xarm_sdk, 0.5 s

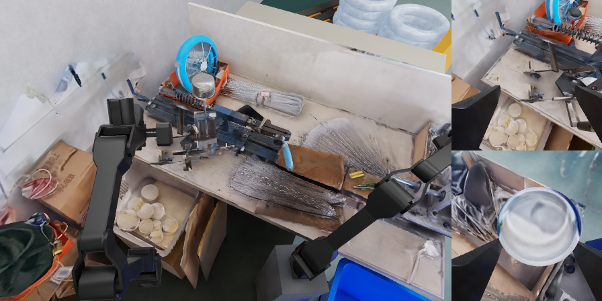R 235 -747 154, 4 -60 -80, -100 -7 0, 73. L 350 230 259, 74 0 -68, -1 -100 -1, 86. Camera -158 18 891, 56 -3 -83, -5 -100 1
right.set_servo_cartesian([235.5, -746.6, 153.7, 179.8, -37.3, -85.9])
right.set_gripper_position(722)
left.set_servo_cartesian([349.6, 230.5, 258.7, -179.1, -47.4, -1.0])
left.set_gripper_position(848)

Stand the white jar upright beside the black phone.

right.set_servo_cartesian([233.8, -740.1, 180.0, 180.9, -39.7, -86.6])
right.set_gripper_position(623)
left.set_servo_cartesian([349.6, 230.5, 258.8, -179.2, -47.5, -0.9])
left.set_gripper_position(850)
